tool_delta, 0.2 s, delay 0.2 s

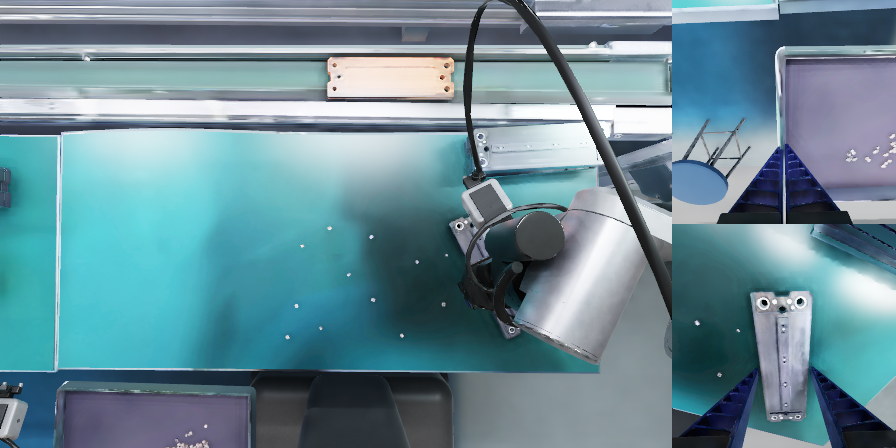R 199 686 -32, 0 100 1, 90 0 43, 61. L -382 712 -284, 0 100 0, 100 0 -2, 5. Camera 704, -1 100 4, 100 1 0

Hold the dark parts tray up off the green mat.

R501478501500499515492 L506499538500501489495
